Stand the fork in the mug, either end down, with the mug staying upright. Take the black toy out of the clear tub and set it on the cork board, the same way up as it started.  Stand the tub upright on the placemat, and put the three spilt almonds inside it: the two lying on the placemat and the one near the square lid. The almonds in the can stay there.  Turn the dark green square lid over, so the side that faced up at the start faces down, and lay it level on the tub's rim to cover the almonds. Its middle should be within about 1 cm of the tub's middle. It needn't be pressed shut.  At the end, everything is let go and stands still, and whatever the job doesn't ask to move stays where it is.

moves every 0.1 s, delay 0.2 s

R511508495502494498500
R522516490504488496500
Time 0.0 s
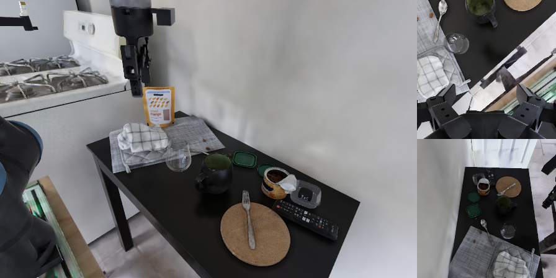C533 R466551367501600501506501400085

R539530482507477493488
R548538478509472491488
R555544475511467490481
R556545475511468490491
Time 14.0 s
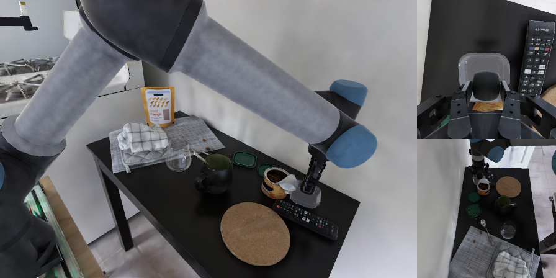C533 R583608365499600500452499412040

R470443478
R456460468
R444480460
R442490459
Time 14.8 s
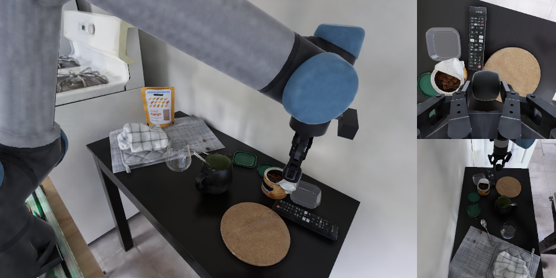C533 R551591344499600500452500412040

R485564490
R494566495
R500556500
R500545500
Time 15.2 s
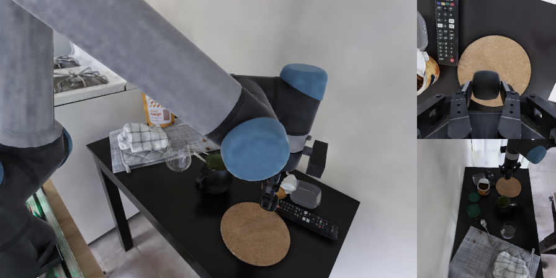C533 R543611338500600500452500412040

R499528500
R499521500
R499510500
R500506500
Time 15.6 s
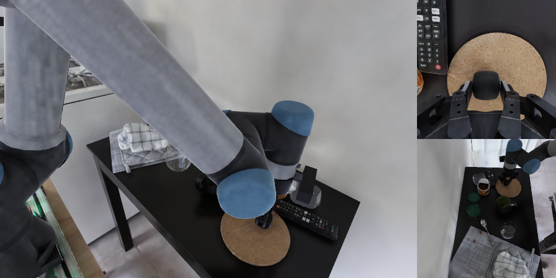C533 R543623338500600500452500412040

R500502500500500500518
R500502500500500500518
R500501500500500500518
R500501500500500500511
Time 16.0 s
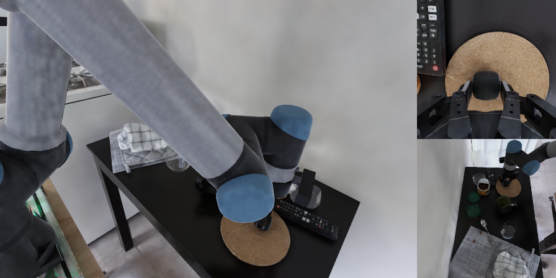C533 R543624338500600500452500412047

hold
hold
R500485500
R501470501501500500500
R516454508503500499491
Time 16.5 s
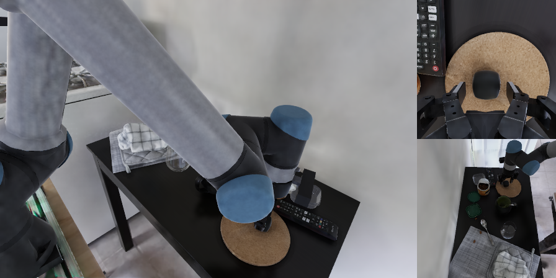C533 R543624338500600500452500412058

R530449516504500498491
R550463527504500497485
R560480533504500497493
R565495536504499497487
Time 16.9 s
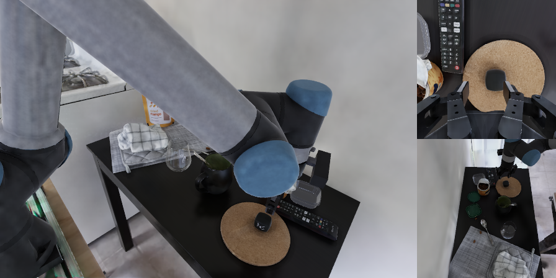C533 R555608344502600504452505413045

R562497535504499497494
R548509528503499498489
R535520522503500498495
R517527512503500499492
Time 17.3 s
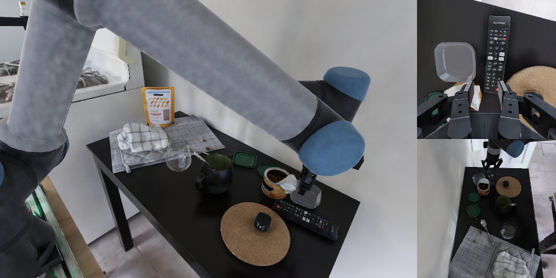C533 R576609355505599509452510413033

R508525507
R501515503
R500506502
hold
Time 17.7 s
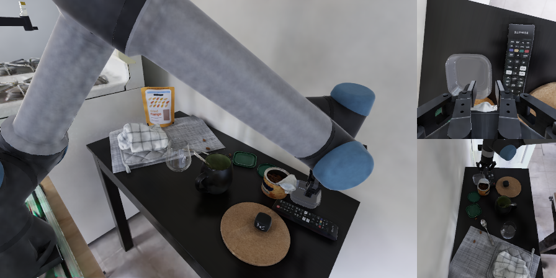C533 R579617357506599511452512413028

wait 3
R500510501
R500521500
R500524500
R500521500
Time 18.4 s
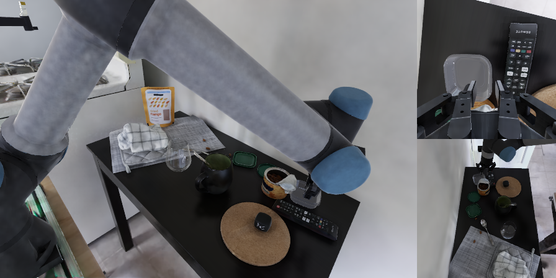C533 R579620357506599511453512413028

R500516500
R500514500
R499508500500499500491
R499504499500499500491
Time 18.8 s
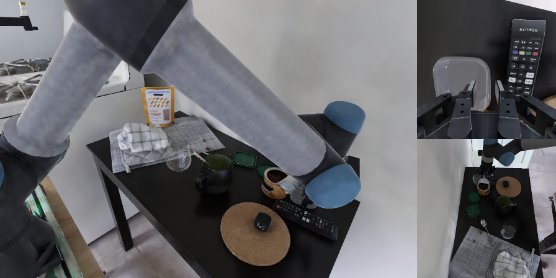C533 R579626357506599511453512413028

R499501499500500500484
R500500500500500500492
R500500500500500500482
R500500500500500500489
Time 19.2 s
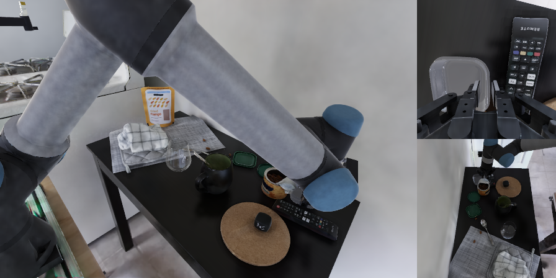C533 R579627357506599511453512413011

R500500500500500500490
hold
hold
hold
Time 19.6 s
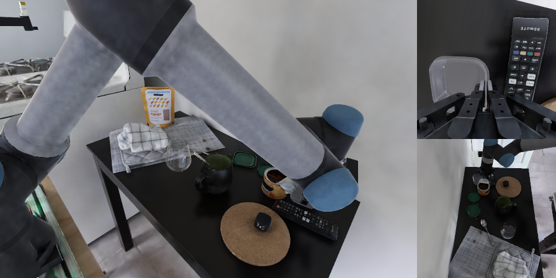C533 R579627357506599511453513412003

R505489497
R510478496
R515459494
R517447493
R514442494
R509446496
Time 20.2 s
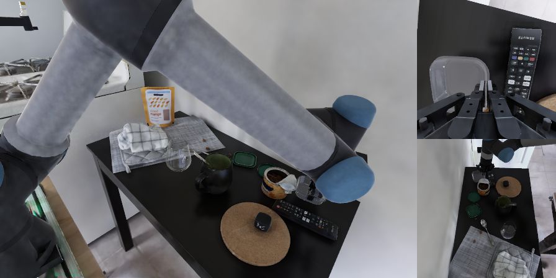C533 R583616356505599511453512412003

R505458498
R504468498
R503482498
R503489498
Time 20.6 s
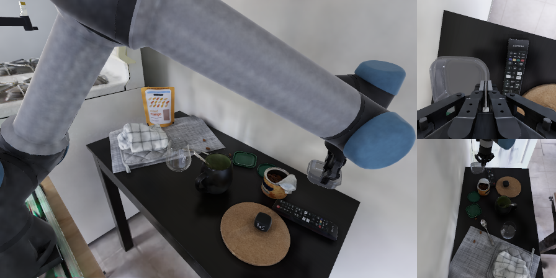C533 R585601355505599511453512412003

R503494499
R502494499
R502495499
R502495499
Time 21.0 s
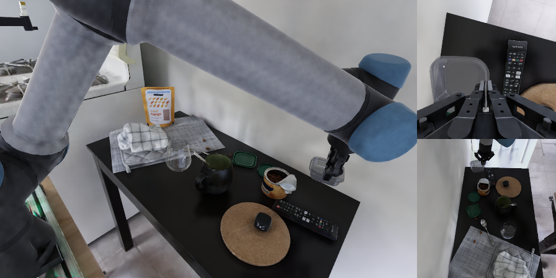C533 R585600355505599511453512412003

R501497499
hold
hold
hold
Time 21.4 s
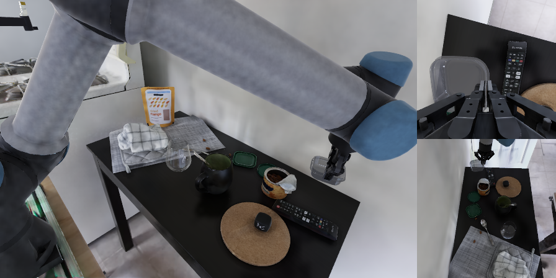C533 R585599354506599511453512412003

hold
R491500509500501500497
R481501519500502500497
R464503536500504500497
R453504546500504500497
R445504553500505500497
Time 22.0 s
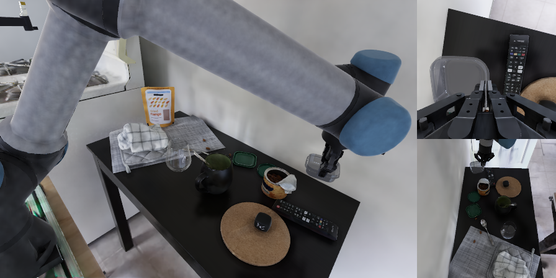C533 R577600362506599511450513414003

R445504553500505500497
R445505554500505500497
R445505554500505500497
R444505554500505500497
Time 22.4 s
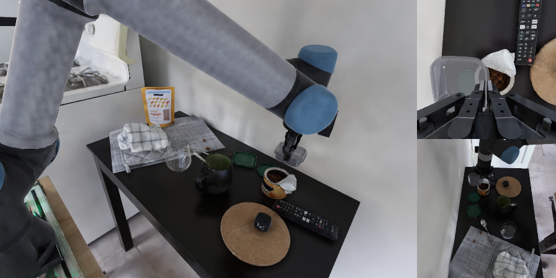C533 R560601379507599511446513417003

R444505553500505500497
R444505553500504500497
R444505553500504500497
R444505554499505500497
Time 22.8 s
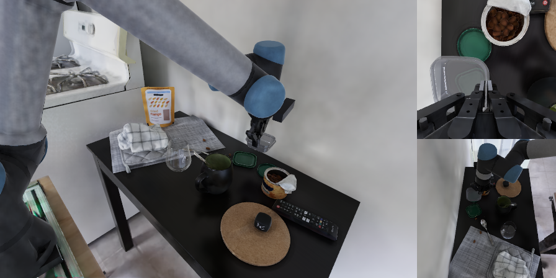C533 R538603401507599511440513421003

R444505553499505500497
R444505553500505500497
R444505553500505500497
R444506553500505500497
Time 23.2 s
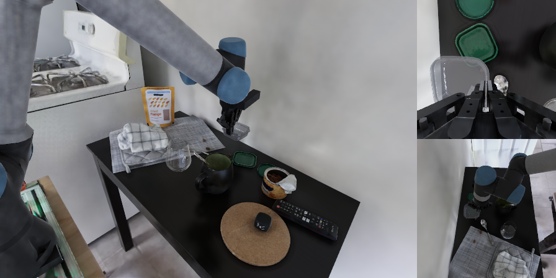C533 R518604421508599510435513425003

R444506553499505500497
R444507553500505500497
R444507553500505500497
R449510548500504500497
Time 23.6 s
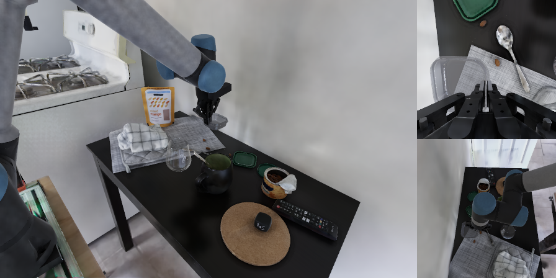C533 R498605440509599510430513430003

R454512543499504500497
R469527529499503500497
R480539519499503500497
R492546507
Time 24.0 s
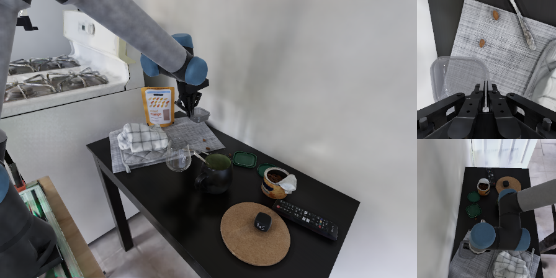C533 R484608454510599509427513433003

R495543503
R498533499
R498525499
R497514499
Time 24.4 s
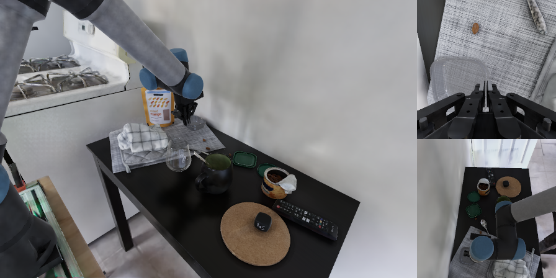C533 R483623456510599509426514434003

R497509499
R497505499499500501525
R498504499499500501525
R498504499500500500525
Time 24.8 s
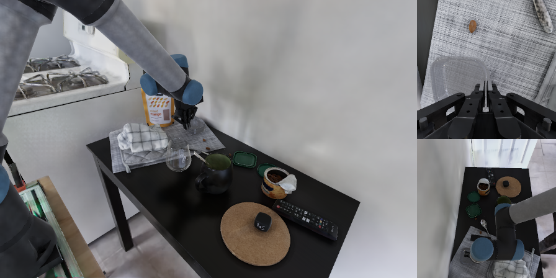C533 R482625456510599509426513434003

R499503499500500500511
R499502500
hold
hold
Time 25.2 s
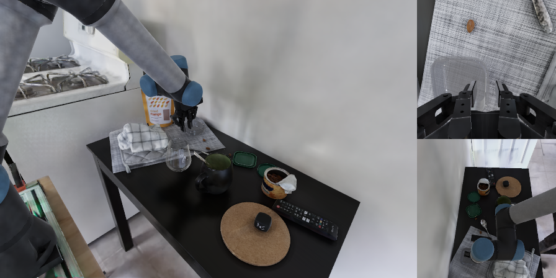C533 R482626455510599508426513434028

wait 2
R501487499500499500500
R503474498499497500500
R516471488499491501500
R529477479498486501500
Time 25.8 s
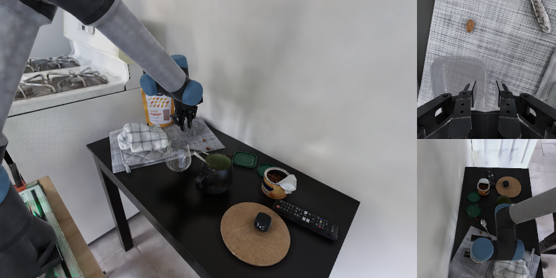C533 R482622455509599508427512433028

R544490466497482501500
R551497461497481501500
R556503457497480502500
R555504457497479502500
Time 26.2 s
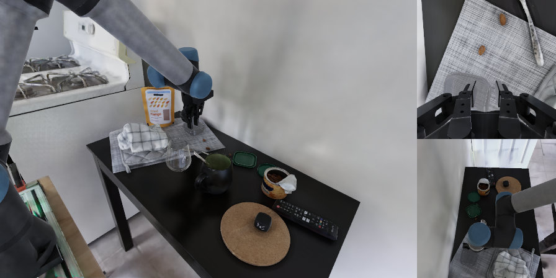C533 R498618443506600506445508417028

R555505457496479502500
R555505457496480502500
R550504461497482502500
R545504465497484502500
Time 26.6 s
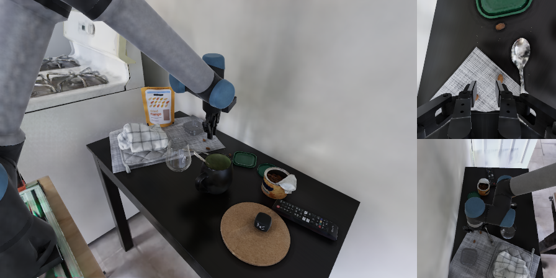C533 R515620429502600503465503406028

R532503475498489501500
R523503482498492500500
R511501491500497500500
R506500495
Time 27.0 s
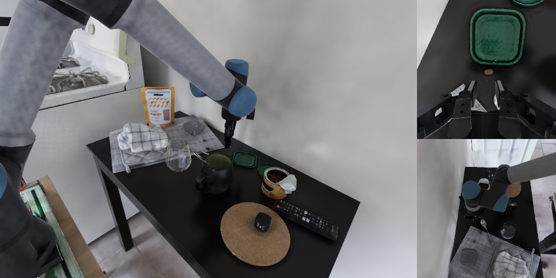C533 R527621419500600500481500402028

R502499499
R502499499
R501499499
hold
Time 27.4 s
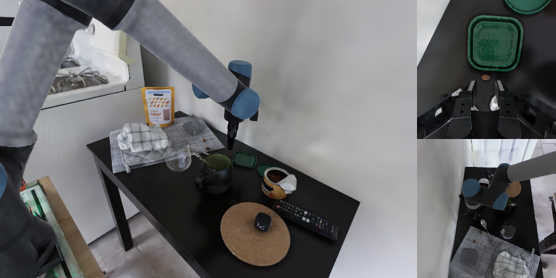C533 R529621418500600500482500402028

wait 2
R500510500
R499521502499502500500
R499525502
R498521501
R499516500
R499515500
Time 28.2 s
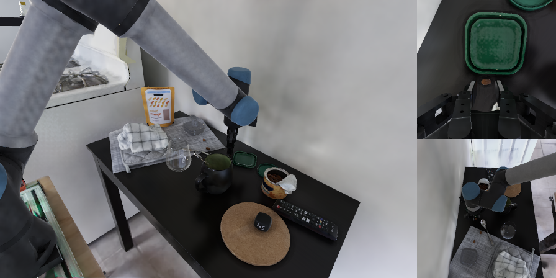C533 R529628419500600499480499402028

R499510501
R498505500
R498502500
hold
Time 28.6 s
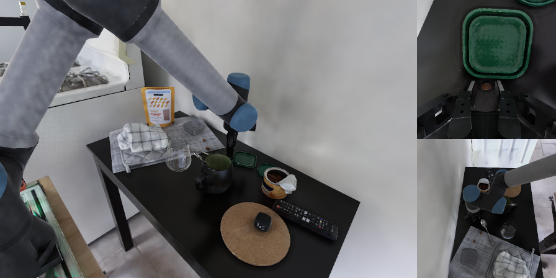C533 R529632419500600499480499402028

R499500501500500500495
R499500501500500500495
R499500501500500500473
R500500500500500500477
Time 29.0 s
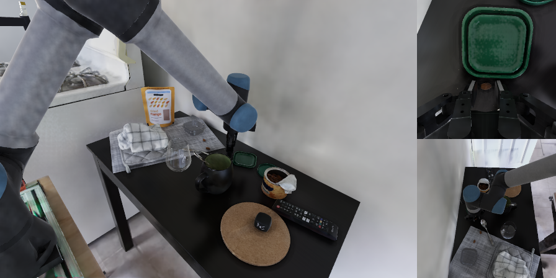C533 R528632419500600499480499402023

R500500500500500500479
R500500500500500500485
R500500500500500500485
R500500500500500500485
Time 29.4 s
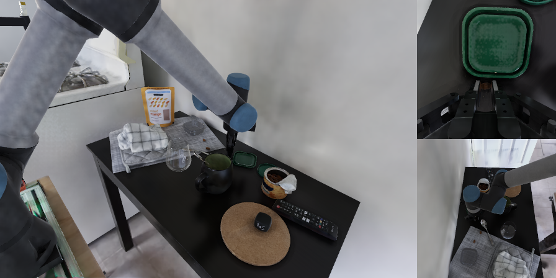C533 R528632419500600499480499402015

R499487500500501500490
R499474500500502500490
R493457509501505500490
R487448517501507500490
R473457533501509499490
R464472543500510499490
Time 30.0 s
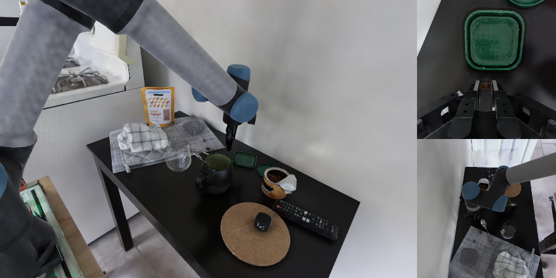C533 R526620421499600500475499403015

R457489551500510499490
R457492551500510500490
R456497551500509500490
R456498551500509500490
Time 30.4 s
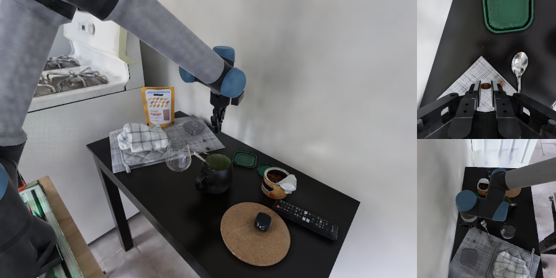C533 R511614438500600499463499407015

R460501547500509500490
R464503542500508500490
R476517528500506500490
R484529518500505500490
